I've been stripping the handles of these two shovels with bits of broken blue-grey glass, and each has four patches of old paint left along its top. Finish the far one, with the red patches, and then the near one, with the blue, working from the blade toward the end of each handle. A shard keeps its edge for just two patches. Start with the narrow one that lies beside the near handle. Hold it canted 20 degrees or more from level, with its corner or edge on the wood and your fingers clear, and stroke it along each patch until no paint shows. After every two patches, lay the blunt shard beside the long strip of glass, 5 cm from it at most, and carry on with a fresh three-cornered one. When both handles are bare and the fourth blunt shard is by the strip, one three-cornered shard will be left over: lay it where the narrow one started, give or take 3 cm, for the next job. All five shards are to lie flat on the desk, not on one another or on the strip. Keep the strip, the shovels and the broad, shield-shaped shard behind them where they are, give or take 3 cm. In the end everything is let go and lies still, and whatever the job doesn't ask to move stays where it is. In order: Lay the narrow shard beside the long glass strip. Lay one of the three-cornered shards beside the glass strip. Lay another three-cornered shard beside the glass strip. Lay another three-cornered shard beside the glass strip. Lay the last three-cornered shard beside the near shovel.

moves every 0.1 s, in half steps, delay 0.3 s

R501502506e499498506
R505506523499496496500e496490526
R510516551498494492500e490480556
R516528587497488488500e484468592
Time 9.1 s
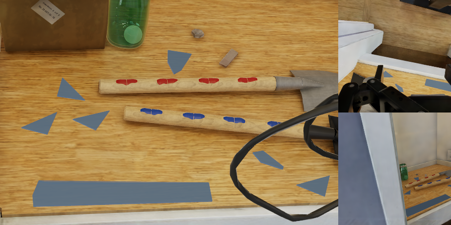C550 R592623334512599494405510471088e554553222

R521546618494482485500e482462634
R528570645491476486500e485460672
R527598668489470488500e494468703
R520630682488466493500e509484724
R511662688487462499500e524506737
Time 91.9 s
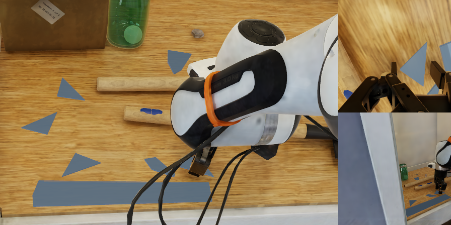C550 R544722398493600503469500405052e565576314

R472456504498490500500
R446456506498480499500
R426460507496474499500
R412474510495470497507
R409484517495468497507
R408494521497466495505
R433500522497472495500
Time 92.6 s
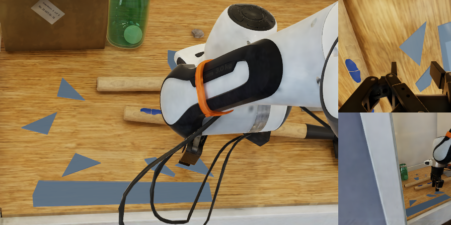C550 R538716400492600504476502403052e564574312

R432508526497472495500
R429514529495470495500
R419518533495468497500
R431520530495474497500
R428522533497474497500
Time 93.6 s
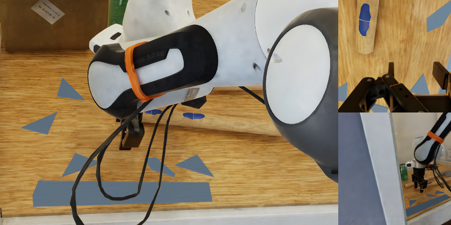C550 R506712404492600501516502401059e554578317

R416528536497468497500
R430528533497474495500
R428532533497474495500
R428534533497474495500
R430536533497474497500
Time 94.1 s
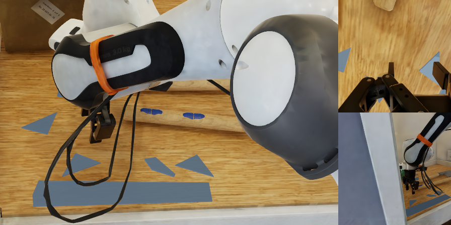C550 R491713407492600499533502406059e549584322

R435536531497476497500
R455532527497482497500
R465534525497486497500
R472534523497490497500
R476534520497490495500
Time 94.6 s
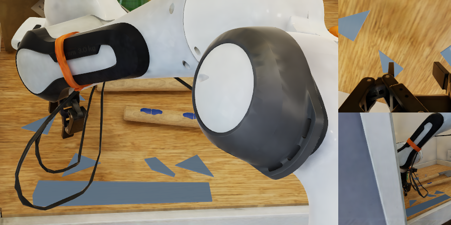C550 R478715410492600498548502413059e542591326

R479534517497492495500
R481534517497492495500
R481532517497494495500
R483532516497494495500
R483530514499494494500
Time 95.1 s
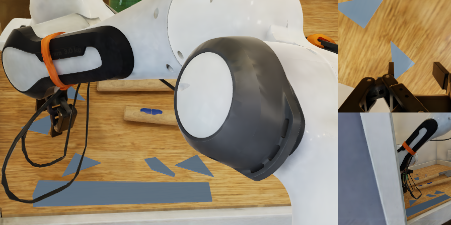C550 R473717411492600497554502416059e540596328

R489528513499496494500
R494526510499496494500
R500524508
R502522508
R504520507
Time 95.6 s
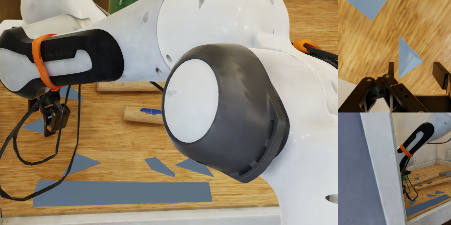C550 R470719412492600497557502418059e537599329

R504520507
R502518508
R500514508
R499508506
R501502506
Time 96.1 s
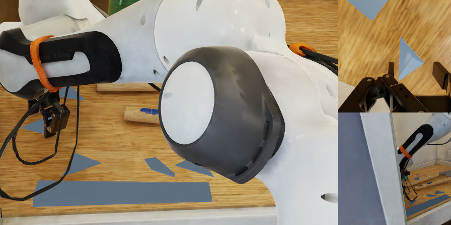C550 R470720413494600496558500419059e537601329

R503498503
R504496501
R504496499
R503498497
R503496497
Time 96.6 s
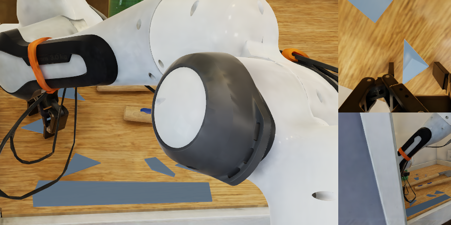C550 R469722414494600496558500419059e536603330

R501496496
R501496496
R501496496
R501496498
R503496497
R503496497
R503498495
R501498496
R501500496
R501500496
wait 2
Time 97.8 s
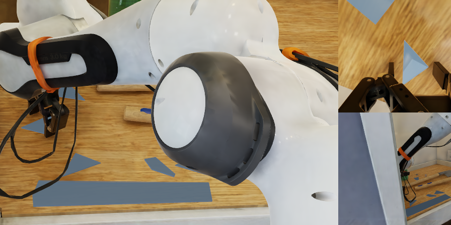C550 R470722414495600496558500419059e536603330

hold
hold
hold
R498506500
R498510500
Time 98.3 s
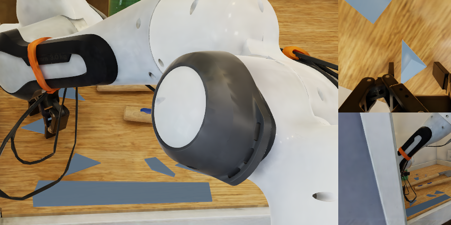C550 R470722413495600496558499419059e536603330

R498514500
R497518503
R495520503
R493522506
R491524506
R489526507
R488528509
R500500500500500500500
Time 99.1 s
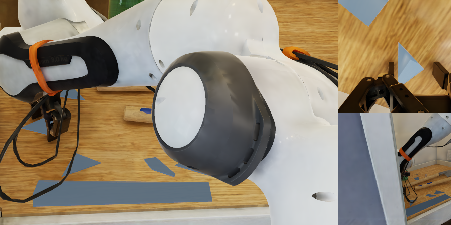C550 R471723413496600495558498419059e536603330

hold
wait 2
R500500500500500500460
R500500500500500500460
R500502500500500500460
R500504498500500500460
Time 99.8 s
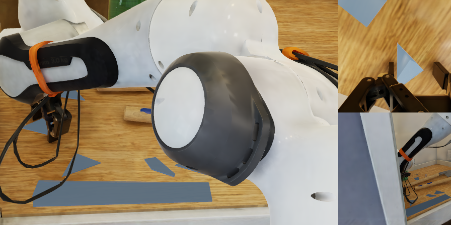C550 R471723412496600495558498419058e536603330

R501506496498500500463
R501506496498500500463
R501506496498500500463
R501506496
R501506496
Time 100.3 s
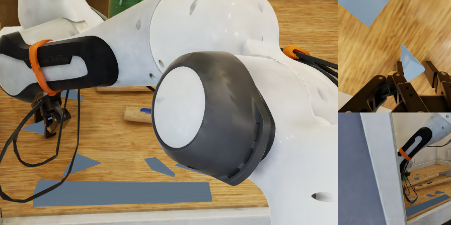C550 R471723413496600495558498419037e536602330

R501506496
R501506496
R501490496
R501474496
R516462500501516496490
R532450505502530491490
R545446510505542486490
R555448514507548484490
R557454514509552484490
R554460512510554483490
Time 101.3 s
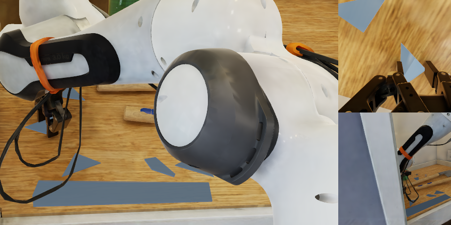C550 R474721412498600495551497414037e536600329

R552464511511554485490
R550466511513552485490
R548466513513552487490
R546466514515552486490
R545468516518552488490
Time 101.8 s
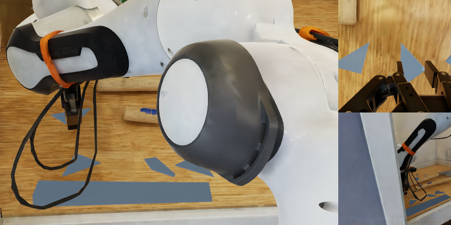C550 R485716414508600498519497402037e536594326

R545468516518552488490
R543470517520552489490
R543470517522550489490
R541472517524550488490
R539472520524548488490
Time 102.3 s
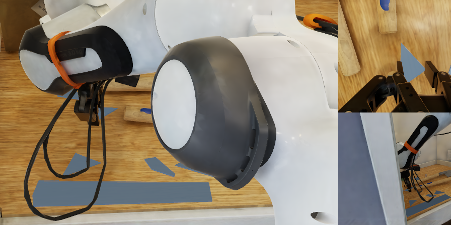C550 R496714416517599501484503401037e535590324

R540474521526548490490
R540476521526548490490
R540476521529546491490
R540476521529546491490
R538476522529546491490
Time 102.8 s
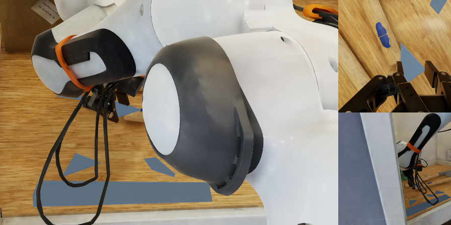C550 R506711417525597503455515412037e533587322

R538476522531546493490
R536478522531544493490
R536478520531544493490
R536480520533542492490
R534480521534542494490
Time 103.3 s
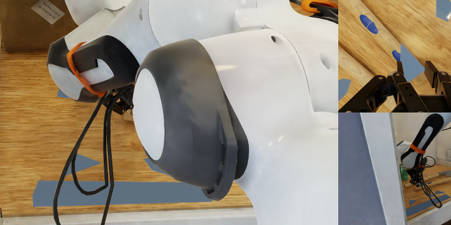C550 R518710419535593507429532437037e531585320

R534480521534542494490
R534480521534542494490
R534480521536540494490
R534482521536540496490
R532484521538540495490
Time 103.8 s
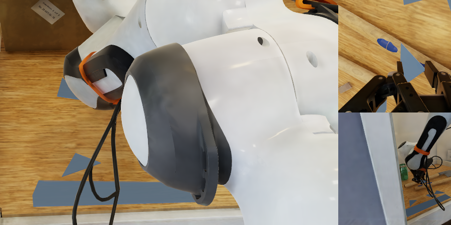C550 R527709421543590511417543466037e529584319

R532484521538538495490
R532486523538538495490
R530488524538536497490
R531492526538536497490
R531496526540536497490
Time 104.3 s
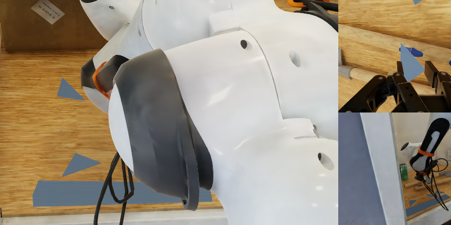C550 R539707423552584514414551505037e527583318

R529500528540534497490
R530504530540534497490
R525512529538530497490
R517516531534524496490
R509518529528516498490
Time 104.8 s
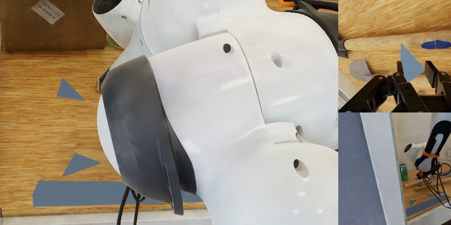C550 R550705424558579517423548541037e525584317

R491520525520506497490
R480520521512498499490
R474520518508494498490
R472516519506492499490
R473516517504490499490
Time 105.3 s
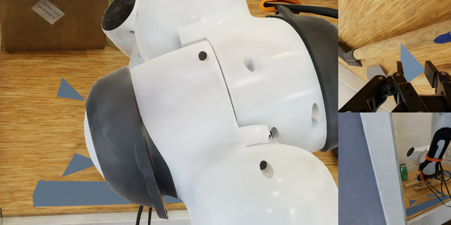C550 R557708425563575519433541562037e522587318

R473518517504490499490
R475518516504490499490
R475512518504490499490
R476508520502490500490
R476504520502492500490
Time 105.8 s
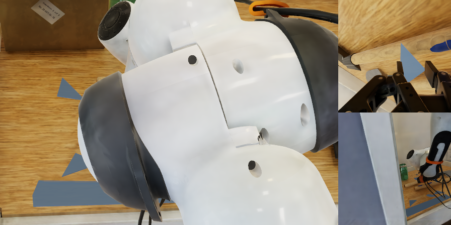C550 R556711424563575520433540563037e521588319

R476504520502492500490
R476504520502492500490
R476502520502492500490
R478502521502492500490
R484502518502494500490
R491504514
R498504511
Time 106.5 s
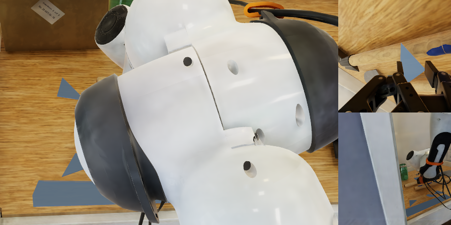C550 R554712424563575521432540562037e520589319

R499504506
R501504504
R501504504
R500504502
R490506502
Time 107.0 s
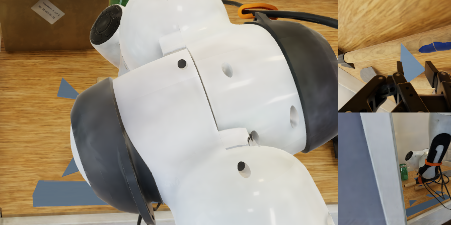C550 R552712426563574523431540561037e520590319

R478510503
R462510505
R445512503
R434512501
R431514496
R446514490499506502490
R452514487497506503490
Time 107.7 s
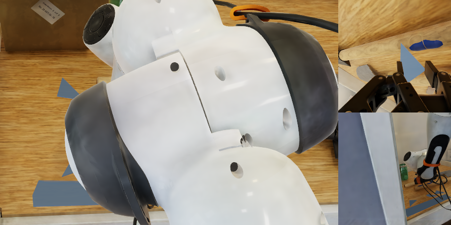C550 R549712428563574525430540560037e518591319

R458514485497508505490
R459514485497508505490
R463514484497508505490
R465514483497510505490
R467514483497510505490
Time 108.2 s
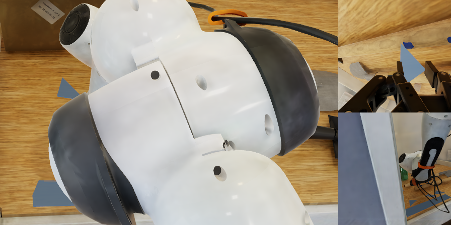C550 R541712429563573527429540558037e515593318

R467514481497510505490
R467514481497508505490
R467514481497508505490
R473514480497510505490
R479512480497510503490
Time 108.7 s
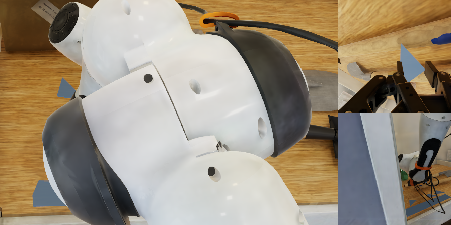C550 R537712430563573527429540558037e514594318

R485512479497510503490
R487512480497510505490
R487512480495510505490
R487512480495508505490
R489512480497506505490
